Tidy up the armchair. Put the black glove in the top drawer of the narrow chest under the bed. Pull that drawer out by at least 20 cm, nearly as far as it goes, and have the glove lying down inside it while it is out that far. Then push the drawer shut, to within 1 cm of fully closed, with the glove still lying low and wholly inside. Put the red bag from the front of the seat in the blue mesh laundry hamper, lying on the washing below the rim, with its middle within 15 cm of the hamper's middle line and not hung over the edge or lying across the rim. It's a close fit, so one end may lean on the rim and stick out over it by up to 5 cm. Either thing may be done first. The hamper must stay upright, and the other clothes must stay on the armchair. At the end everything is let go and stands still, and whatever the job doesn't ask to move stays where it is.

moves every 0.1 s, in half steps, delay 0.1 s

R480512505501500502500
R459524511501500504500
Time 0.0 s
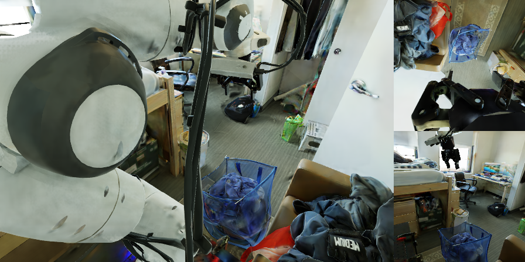C536 R538582411518596520414505552089e462524297

R428542519502502509500
R403556526502502513500
R379570532506504516500
R364578532505504518500
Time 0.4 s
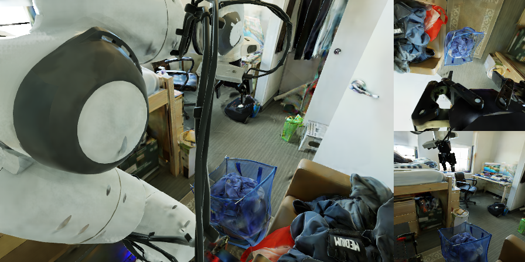C536 R528588415513597519414502551089e461524297

R352586531507504519500
R348588530507504519500
R346588529507506519500
R349586528507506519500
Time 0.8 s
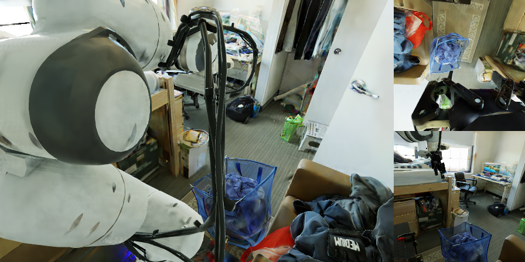C536 R506601421503598520414492551089e461524296

R349586528507506521500
R350590530507506521500
R350592530505506520500
R350594530505506520500
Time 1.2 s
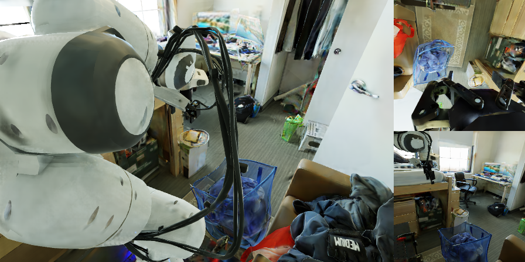C536 R482614426493597523416482552089e462524297

R351594528504506522500
R349594526504506522500
R350596522504506522500
R349596517502506521500
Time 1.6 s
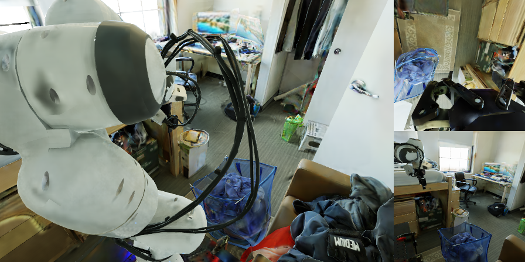C536 R458628430483595525419472552089e464522304

R349596513502506521500
R349596513502508521500
R357592511502506521500
R364588509501506519500
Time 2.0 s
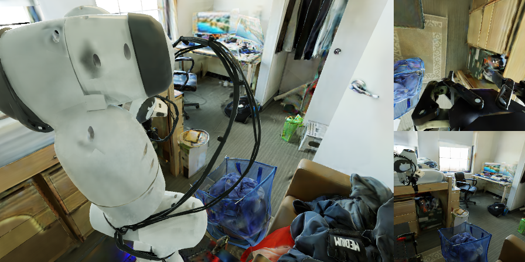C536 R435642431473593527423463553089e465522316

R382576512501504517500
R393566517502502515500
R412552519502502513500
R426544520502502513500
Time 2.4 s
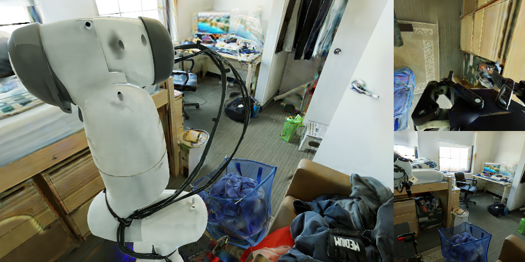C536 R417654431467590528428457554089e464524330

R451528517502502509500
R473514515
R488502513
R493496510
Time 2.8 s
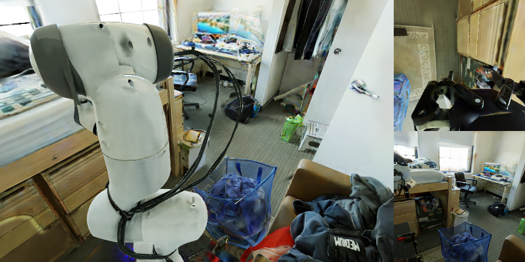C536 R410659432464589527430454555089e463526338

R495494509
R496494507
R497496503
hold
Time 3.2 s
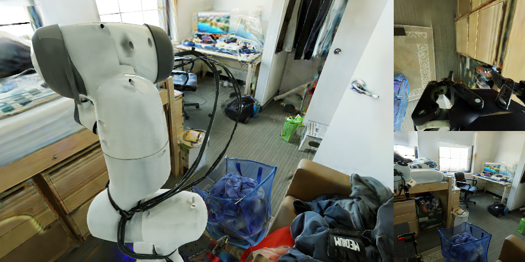C536 R410658433463589528430454555089e463526339

hold
hold
hold
hold
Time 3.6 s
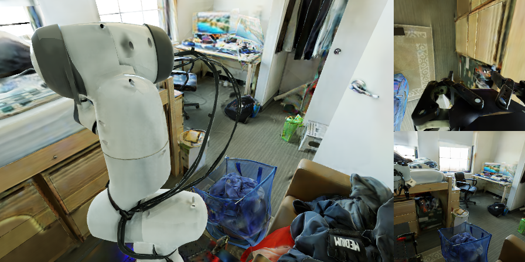C536 R409658433463588529430453554089e463526340

hold
R484518504
R471536506501498502500
R447562512503498505500
R431584518503498505500
R411608527504498507500
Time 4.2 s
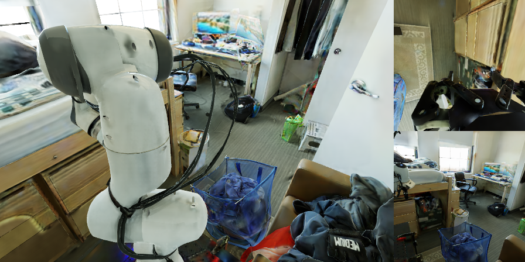C536 R405662433462588530430452553089e463529346

R400626536504498509500
R392640544502500513500
R386650551502502515500
R381654553503500518500
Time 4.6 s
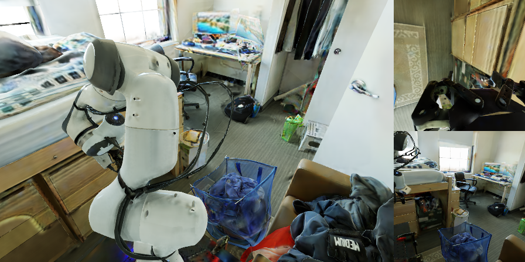C536 R391677434461586532429449549089e465545369

R377654552504500516500
R372644561507502519500e455702591
R366630570513502520500
R366610584518504524500
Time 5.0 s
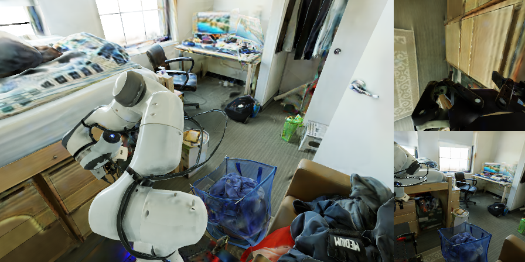C536 R373698439453582532433443547089e464574388

R369594594521506529500e447690525
R382576600523506529500
R395564597521506529500
R413552587518506524500
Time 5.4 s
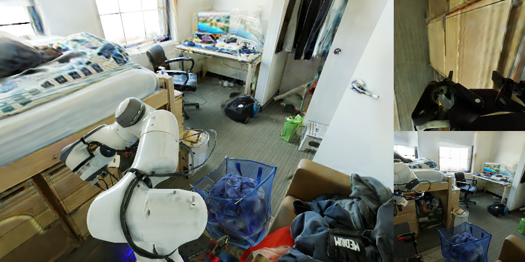C536 R354711449443572540441430540089e457599393

R420538577516506523500
R431524561513506520500
R440516550510504517500e460570478
R459510534505502512500e468540482
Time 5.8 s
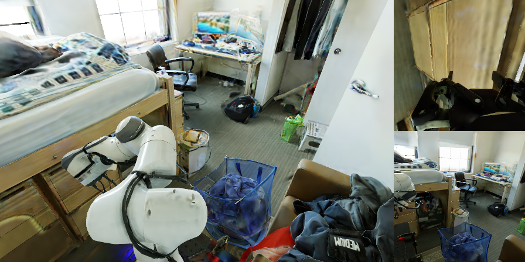C536 R344717459438563547448422536089e453616391

R471506521502500509500
R482502512
R488500507
R489498503
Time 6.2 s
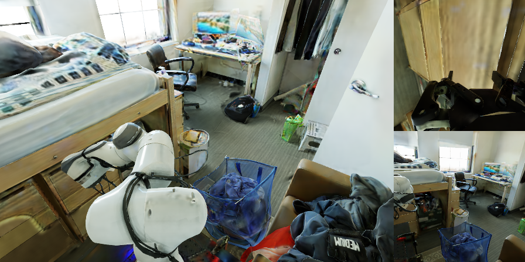C536 R341718462437560549452420535089e450621389

R489500501
R492502500
R496502499
hold
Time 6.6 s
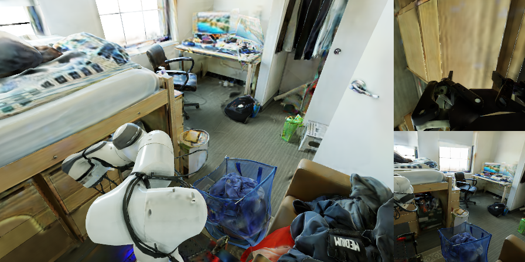C536 R340718463435559548453419535089e450621389

hold
hold
hold
hold
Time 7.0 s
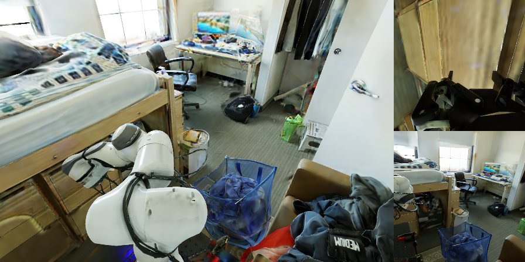C536 R339718462435559548453419535089e449621389

hold
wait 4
R499502496
R499502496
hold
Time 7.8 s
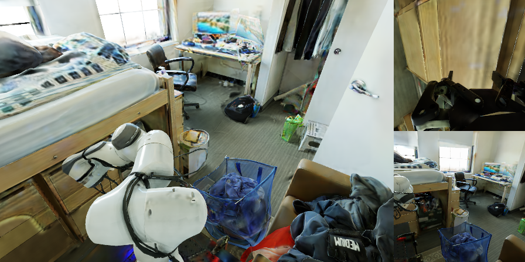C536 R339718463435559548452419534089e449621389

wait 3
R498500501
R490500506501500502500
R488500507
R484500512503500505500
R481500517505500505500
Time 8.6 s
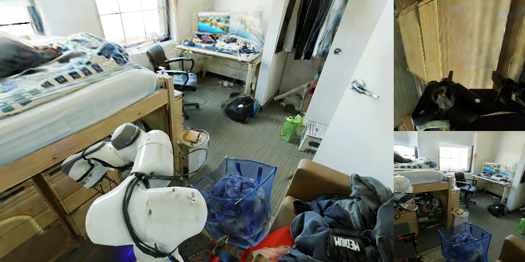C536 R339718462434559547452419534089e449621389

R480500519504500507500
R479506521504502507500e479526486
R481510522504504507500e475530485
R484516518505504504500
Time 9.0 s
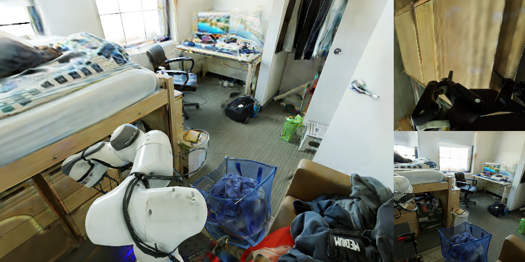C536 R336716463432557547454418533089e448621389

R484516518
R482514520
R481516522
R485520523
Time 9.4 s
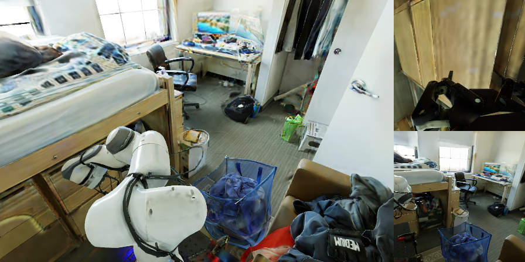C536 R334717465432556548454417533089e445622387

R488524521
R490524522
R490522520
R491522518
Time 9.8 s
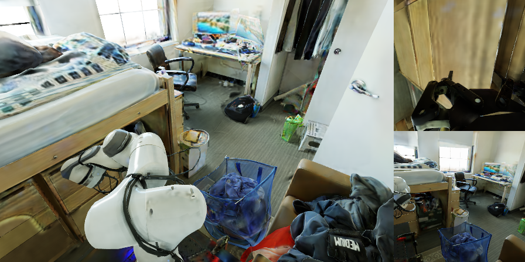C536 R332718466432556548454417532089e443624386

R500500500500500500500
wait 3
R505514497499502498500
R510528494497504495500
R516544488497504495500
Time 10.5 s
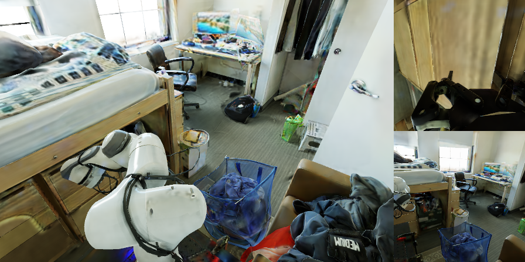C536 R331718466432556547454417532089e442624386

R523558484496504493500
R531572480494504492500
R539584474493504490500
R547584468491504487500
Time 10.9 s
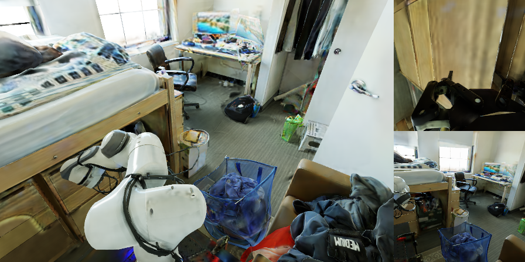C536 R331718466433556548454417533089e441624386

R555586461489504487500
R566586452488502484500
R576584445486502484500e512478510
R589584436485502481500e517464515
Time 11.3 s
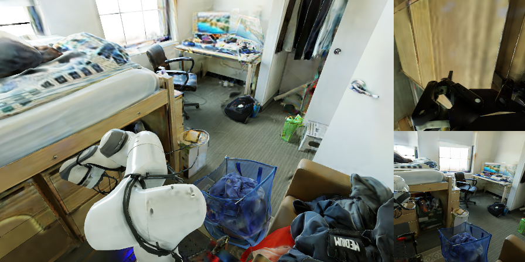C536 R333718465434558548453418533089e441621386

R599582428483500479500
R610580419482500476500
R620578414478500475500
R631574406476500474500
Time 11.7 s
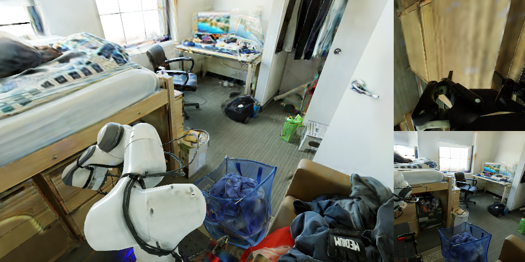C536 R339718461437562548449421535089e442613388

R639572400473500471500
R644568395473500471500
R649566393473502470500
R648562395473502471500
